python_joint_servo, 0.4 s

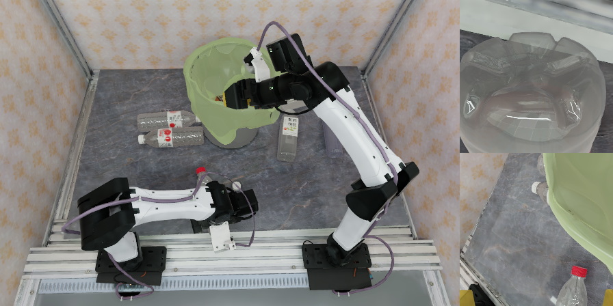R joints 34 100 118 -64 -26 23, 320 4 349, 26 72 -65, 45 -68 -57, 61. L joints -70 93 57 -55 -11 92, 109 62 49, 19 7 -98, -28 96 2, 85. Camera -151 37 947, 48 -3 -88, -2 -100 2
right.servo_j([0.599, 1.739, 2.060, -1.122, -0.453, 0.410])
right.gripper.move(0.061)
left.servo_j([-1.214, 1.620, 1.002, -0.957, -0.200, 1.610])
left.gripper.move(0.085)

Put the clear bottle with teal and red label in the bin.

right.servo_j([0.627, 1.673, 1.993, -1.066, -0.485, 0.496])
right.gripper.move(0.062)
left.servo_j([-1.203, 1.660, 0.976, -0.882, -0.176, 1.630])
left.gripper.move(0.086)
